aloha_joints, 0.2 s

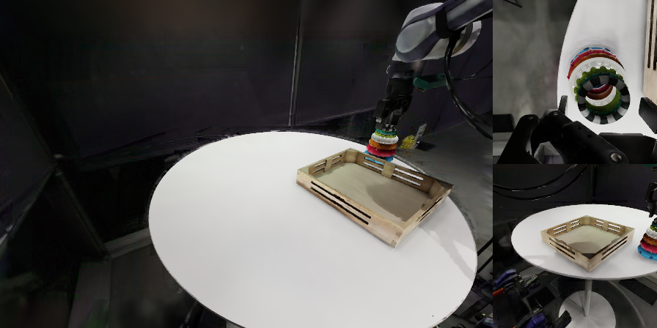R joints -18 24 -1 -97 -2 122 -13, 625 -223 133, -2 -1 -100, 7 100 -1, 83. Camera 283 553 379, 77 -41 -49, -49 -87 -4
[-0.318, 0.423, -0.021, -1.695, -0.039, 2.131, -0.222, 0.95]

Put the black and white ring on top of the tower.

[-0.318, 0.414, -0.021, -1.686, -0.039, 2.112, -0.223, 0.94]
